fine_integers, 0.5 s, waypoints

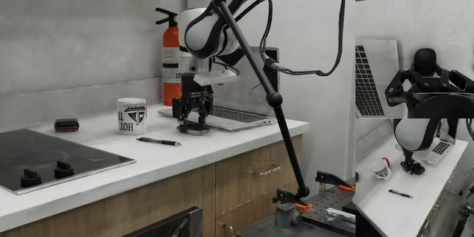R 543 77 9, 0 0 -100, 5 100 0, 67. Camera -412 1067 316, 70 -68 -20, -70 -72 0
54311,7749,926,799,31370,-5,6657

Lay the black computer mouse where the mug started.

54031,7665,2466,802,31378,-11,8243
